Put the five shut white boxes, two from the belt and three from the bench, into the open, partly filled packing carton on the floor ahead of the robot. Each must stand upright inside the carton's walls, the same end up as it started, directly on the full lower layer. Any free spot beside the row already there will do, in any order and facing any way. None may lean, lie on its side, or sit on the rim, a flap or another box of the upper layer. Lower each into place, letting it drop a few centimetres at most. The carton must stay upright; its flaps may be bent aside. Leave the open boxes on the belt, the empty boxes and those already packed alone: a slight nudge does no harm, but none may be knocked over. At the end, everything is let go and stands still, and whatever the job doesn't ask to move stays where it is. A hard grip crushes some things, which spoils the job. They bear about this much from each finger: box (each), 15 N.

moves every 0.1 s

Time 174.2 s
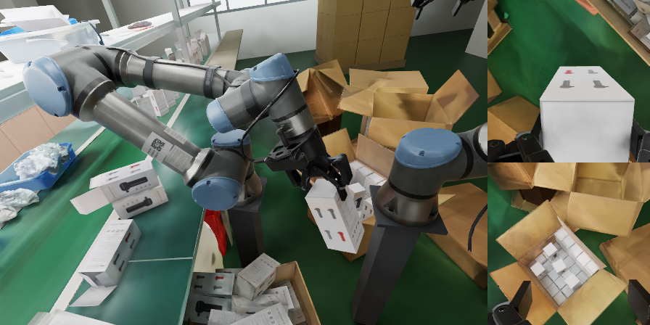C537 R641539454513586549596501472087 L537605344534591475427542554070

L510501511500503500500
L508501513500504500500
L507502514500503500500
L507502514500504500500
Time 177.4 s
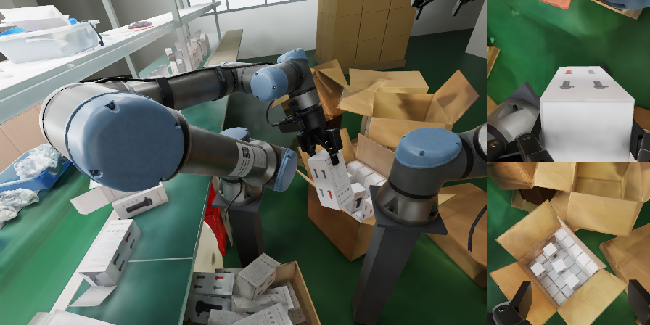C537 R641539454513586549596501472087 L548615387524591466447542574070

L503507514500503500500
L504507514
L504508514499503500500
L504507514
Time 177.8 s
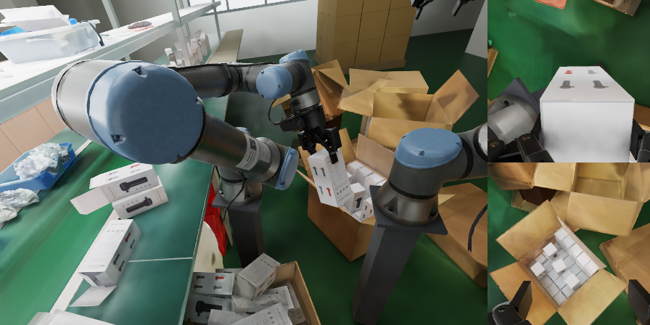C537 R641539454513586549596501472087 L549618393523591465450542575070

L504508514500502500500
L504507514500502500500
L504508514
L503507514500502500500
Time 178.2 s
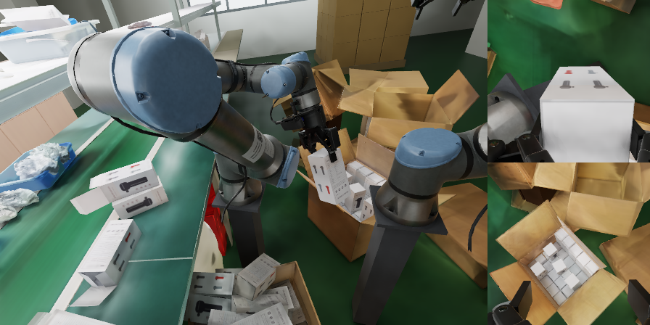C537 R641539454513586549596501472087 L551620398522591464451542577070

L505508514
L505508513500502500500
L507509512
L506509512
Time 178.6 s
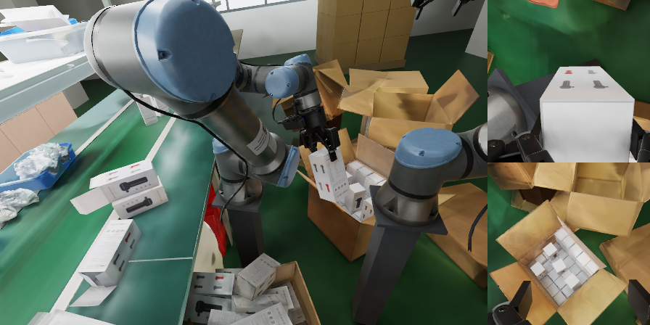C537 R641539454513586549596501472087 L553623402522591464453542578070

L507509513500501500500
L506509513
L506508513500502500500
L506508512
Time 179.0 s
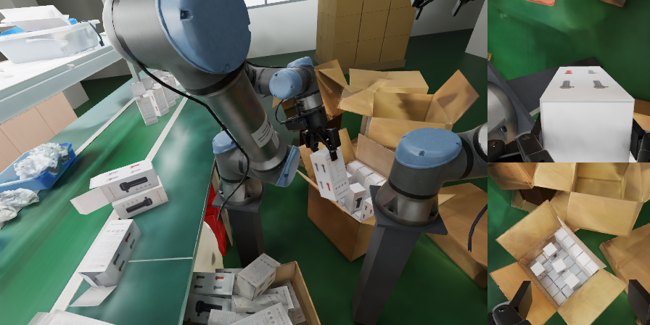C537 R641539454513586549596501472087 L555626407521591464454542578070

L507509511
L508510511500501500500
L508509511
L508509511
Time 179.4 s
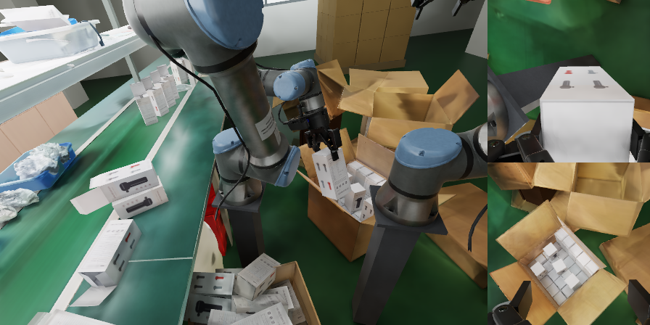C537 R641539454513586549596501472087 L558630411520591464455542579070

L508509510
L508510510500501500500
L509510510
L508510510
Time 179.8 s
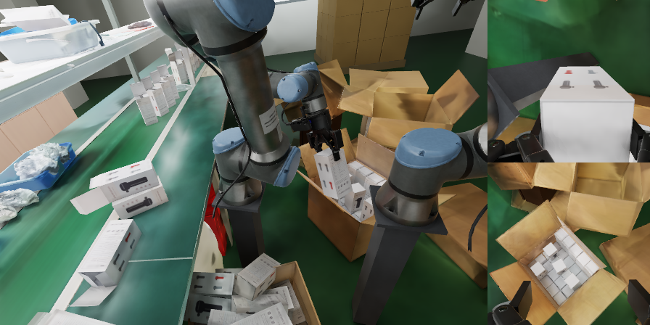C537 R641539454513586549596501472087 L561633415520591464455542579070

L509509509
L509509509499501499500
L510510509
L509510509
